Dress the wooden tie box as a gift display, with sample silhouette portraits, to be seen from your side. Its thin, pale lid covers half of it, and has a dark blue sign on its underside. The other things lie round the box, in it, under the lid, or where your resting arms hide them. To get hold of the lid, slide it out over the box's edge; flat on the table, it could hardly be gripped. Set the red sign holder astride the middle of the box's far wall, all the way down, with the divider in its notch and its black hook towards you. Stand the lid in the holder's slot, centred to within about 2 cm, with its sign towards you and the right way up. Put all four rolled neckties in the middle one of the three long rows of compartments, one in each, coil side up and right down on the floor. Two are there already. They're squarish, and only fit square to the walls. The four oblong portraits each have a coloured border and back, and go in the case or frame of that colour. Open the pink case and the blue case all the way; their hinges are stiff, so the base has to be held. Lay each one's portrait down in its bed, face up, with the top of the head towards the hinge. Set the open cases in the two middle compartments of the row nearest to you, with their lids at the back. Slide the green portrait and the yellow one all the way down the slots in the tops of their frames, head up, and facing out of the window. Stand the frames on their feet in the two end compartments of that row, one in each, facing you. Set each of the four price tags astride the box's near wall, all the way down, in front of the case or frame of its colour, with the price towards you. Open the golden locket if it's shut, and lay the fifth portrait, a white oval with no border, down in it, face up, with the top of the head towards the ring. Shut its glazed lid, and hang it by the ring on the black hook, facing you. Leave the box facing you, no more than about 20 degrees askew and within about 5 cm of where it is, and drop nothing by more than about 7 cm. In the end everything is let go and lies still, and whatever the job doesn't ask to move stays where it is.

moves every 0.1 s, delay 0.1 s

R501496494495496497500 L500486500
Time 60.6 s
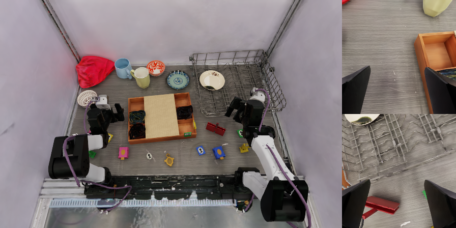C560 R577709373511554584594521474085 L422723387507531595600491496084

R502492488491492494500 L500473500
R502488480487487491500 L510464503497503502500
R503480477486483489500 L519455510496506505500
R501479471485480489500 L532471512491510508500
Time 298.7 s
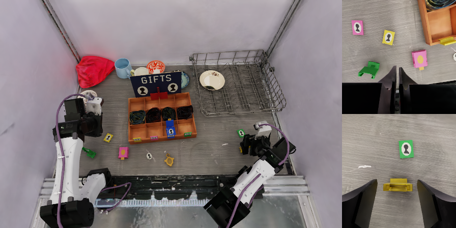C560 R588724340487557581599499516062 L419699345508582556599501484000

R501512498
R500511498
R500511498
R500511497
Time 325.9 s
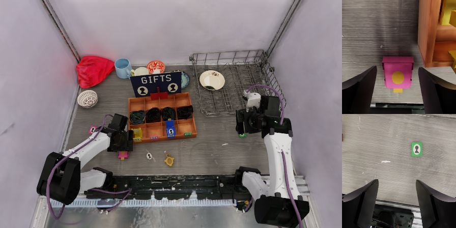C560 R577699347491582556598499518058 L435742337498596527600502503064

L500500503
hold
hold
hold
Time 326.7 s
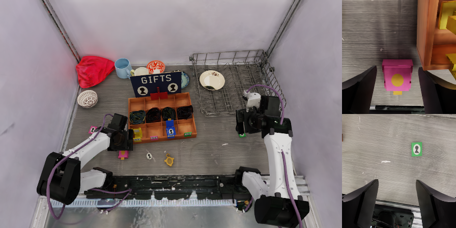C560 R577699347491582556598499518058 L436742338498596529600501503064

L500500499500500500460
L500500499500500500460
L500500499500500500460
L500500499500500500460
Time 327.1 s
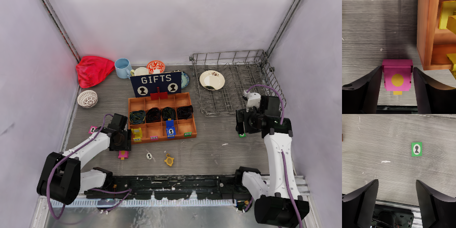C560 R577699347491582556598499518058 L435742338498596529600501503046

L500500499500500500460
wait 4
R487503506504496499500 L501488500
R473507512508491497500 L501475500
R475507512508491497500 L501475501
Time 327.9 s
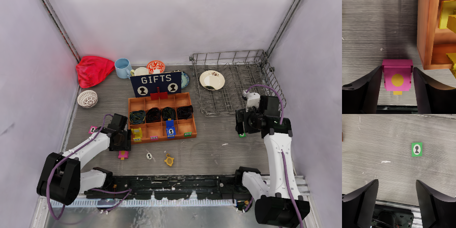C560 R575699348490581557598498520058 L435742337498596528600501503046

R473511512509492497500 L503462507
R473511513510494498500 L504455510
R468512513512492498500 L504451510
R463510512513491500482 L506447509500499499490
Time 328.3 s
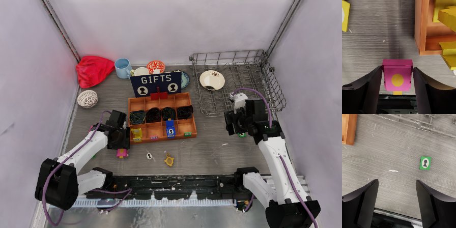C560 R566700350485577561595494531058 L435735337498596528600501503046

R464507513515493501482 L507448504499498498490
R463506512515493502486 L508449501498497497490
R460505512515492504476 L513457503498493494490
R459504512515492505477 L519465507497489492490
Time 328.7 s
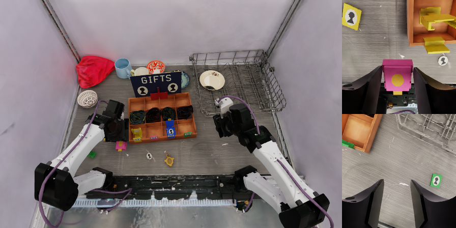C560 R551703351474569567588489545038 L437719342499595530600499504046

R460503513515493505483 L522473509496487491490
R458502512515492505481 L526481513496485490490
R457502512515492505482 L528485517497484489490
R457502512515492506490 L528487518498484489490
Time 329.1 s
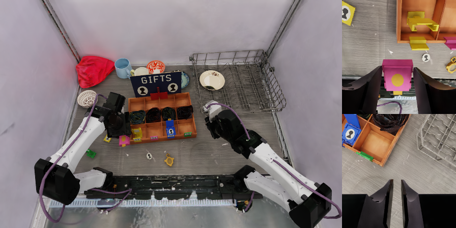C560 R538704352462559571582486555005 L442713344503596528599492515047

R456503510515491506500 L530489521498483488490
R455503510515491506500 L531490523498483488490
R455501509516491506500 L532491525499483488490
R454499509517490506500 L534493529499483487490
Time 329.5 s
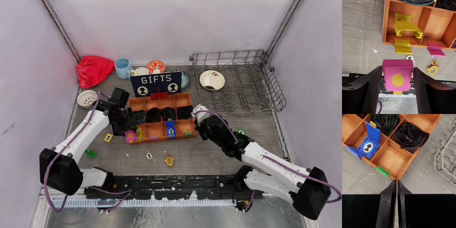C560 R524706353451551571576484563000 L449713348507597523594486530047

R454499507518489505500 L536494531500482487490
R460499507517490504500 L534494530500484488490
R459499502518490505500 L537494531500483487490
R460498499519490506500 L538494532500482486490
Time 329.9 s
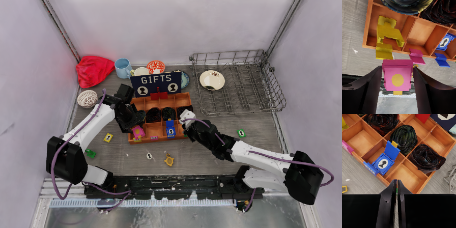C560 R510708353441541570568478570000 L456715353512597520587480545047

R466498497518491505500 L535494530500484487490
R470498500515493505500 L535495529499484488490
R476495504513495506500 L533495528499485488490
R479496505511496505500 L532494527500486489490
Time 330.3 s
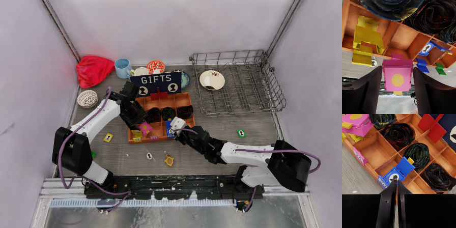C560 R499711352433532567561472574000 L463716358517597519579475557047

R484497504509497504500 L528493523500488490490
R487496505508498503500 L525492521501490491490
R490495507506499503500 L523492520501491492490
R491496509505500503500 L521492519501492493490
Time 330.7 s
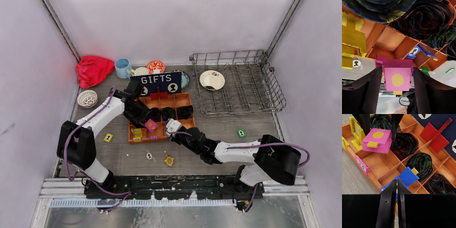C560 R493712353430526566559468574000 L469718363521596518569472567047

R491494509504500503500 L520492518501493494490
R490492511504500503500 L519492517501494494490
R490490512504500503500 L519492516501495494490
R491491512504500503500 L519492516501495494490
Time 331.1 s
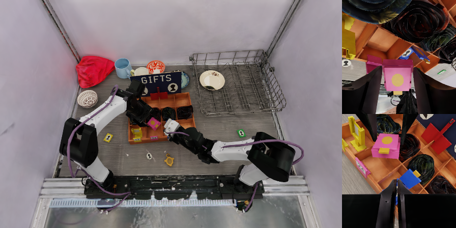C560 R491713354430526566559468574000 L472719365523596518564472572047

R493492508504500503500 L517492514502496495490
R496493507503500502500 L514491512502498495490
R497492505503500502500 L512490511503499496490
R497492505503500502500 L511490510503499497490
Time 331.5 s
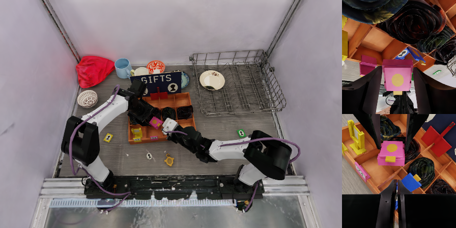C560 R490713355430525567559468574000 L474719366524595517561471574047

R498493505503500502500 L510490510503499497490
R498493505503500502500 L510490510503499497490
R499494505503500502500 L509491509502500497490
R499495503 L506495506
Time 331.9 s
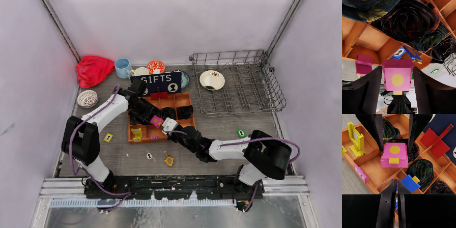C560 R490712356430524567559467574000 L475718367525595518560470574047

R499497501 L503499502
hold
hold
hold
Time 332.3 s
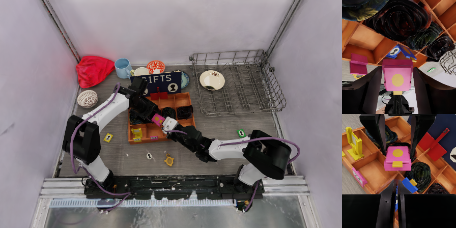C560 R489711357429521568560467573000 L476717369527594520559468574047

R500502499
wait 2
R497503503
R495503506
R492503507
R494499506
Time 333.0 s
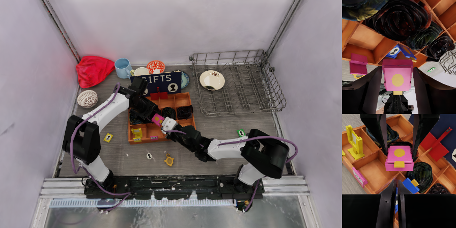C560 R488712357429523567559466573000 L476717369527594520559467574047

R494497506
R495497506501500500500
R494499508
R493500508
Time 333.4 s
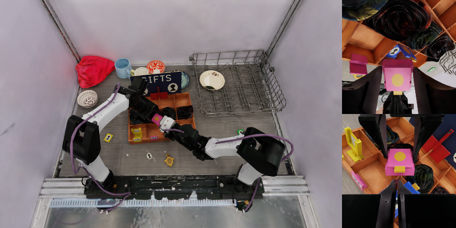C560 R486712359429523567559466574000 L476717369527594520559467574047

R496500506
R498499504
R499497502
R500496502
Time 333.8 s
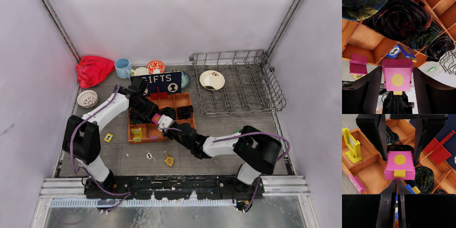C560 R485713360430523567559466574000 L476717369527594520559467574046

R500496502
R500496502
R500497501
R500497501
R500498500
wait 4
R497494499
R494490499
R492486499
R493486499
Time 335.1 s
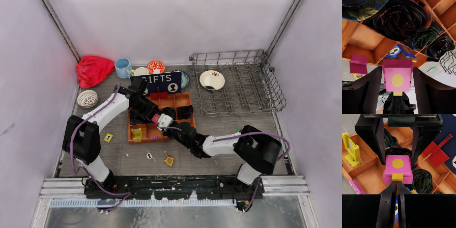C560 R484712361429522567559466573000 L476717369527594520559468574046

R492482498
R490478498
R487480502 L501499499
R485486507 L502499498
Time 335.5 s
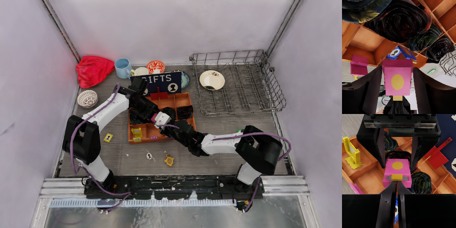C560 R483710361430524567559465573000 L476717369526594520559468574046

R485493510
R485504511
R486513512498501497500
R486516512497500496500
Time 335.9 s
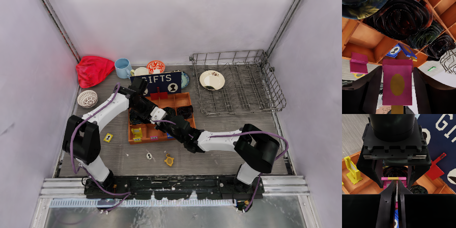C560 R477703365429519568560466572000 L477717368528594519559468574046

R487518511497500496500 L499500502
R489517511498500497500 L499500502
R493516508498500497500 L499500502
R495516506498500497500
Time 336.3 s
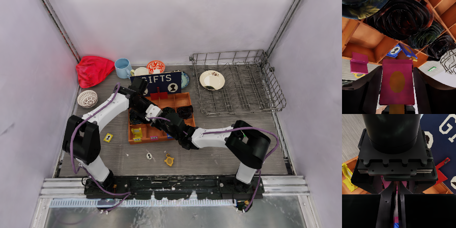C560 R472705369430520568560466572000 L476717368528594519559468574046

R495514506
R495512505
R496513506
R496514506
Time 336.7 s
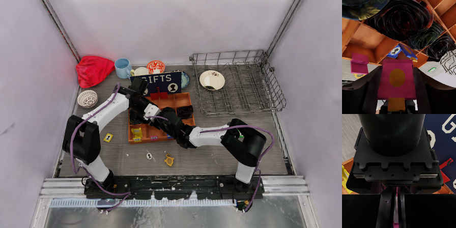C560 R471707370430521568560466572000 L476717368527594519559468574046

R496514506
R498513504
R499512502
R500511501
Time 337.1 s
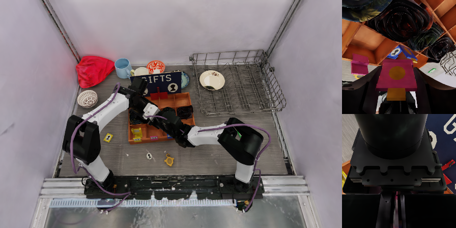C560 R470708372430521568560466572000 L476717369526595519559468574046

R500511501
R500511501
R500511501
R500511501 L502499499
R501510500 L502499499
R502509499498500497500 L503498498
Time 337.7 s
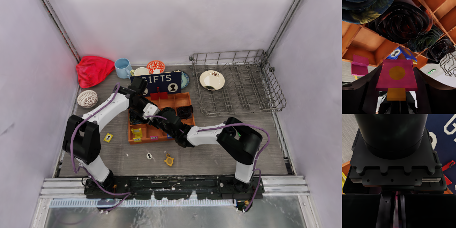C560 R469708372430520568560466572000 L475718369526595520559468574047

R502509499498500497500 L503498498
R502509499498500497500 L503498498
R502509499498500497500 L503498498
R502509499498500497500 L503498498
R502508499 L503498498
R502508499 L503498498
R502507498 L503498498
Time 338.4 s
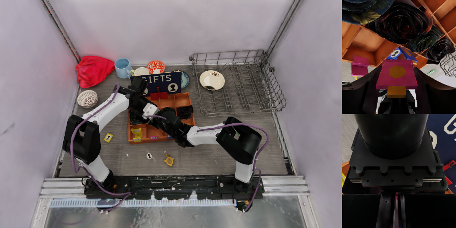C560 R469708372430520568560466572000 L475718369526595520559468574047

R502506499 L503498498
R502504499 L502498498
R501503499 L502499498
R501503499 L502499499
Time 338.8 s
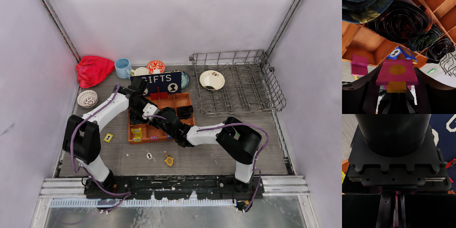C560 R470710372430522568560466573000 L476717369526594519559468574047

R501503499 L502499499
R501502499 L502499499
R501503499 L501499499
R501502499 L501499499
R501502499 L501499499
R501502499
R501502499
R501502499
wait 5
R510498489
R520494478
R529490469
R534484467 L495500504501498502490
